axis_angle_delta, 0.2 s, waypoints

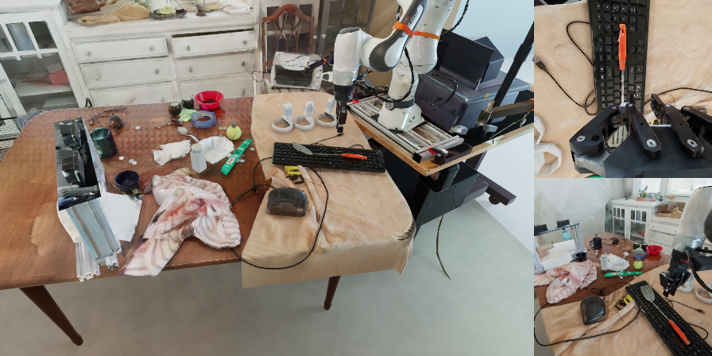R 433 117 165, 8 19 -98, 53 82 21, 26. Camera 1190 938 877, -36 -65 -67, -88 47 1

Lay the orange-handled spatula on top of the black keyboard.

done
